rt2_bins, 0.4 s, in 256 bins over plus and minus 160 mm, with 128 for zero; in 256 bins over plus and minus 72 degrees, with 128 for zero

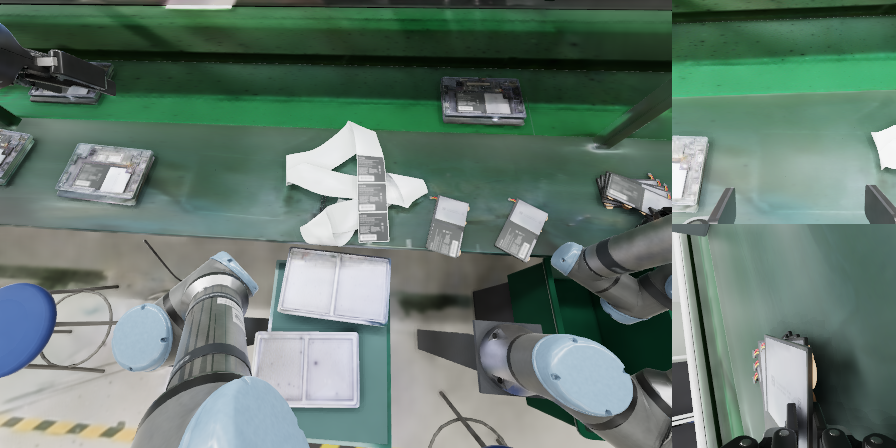R 387 -792 31, 75 -44 -50, -43 25 -87, 12. L 370 441 431, 48 0 -88, -2 -100 -1, 87. Camera 51 15 753, 33 6 -94, 7 -100 -4

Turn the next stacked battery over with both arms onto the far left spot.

0 133 125 142 128 129 128 254 128 128 128 128 128 128 1
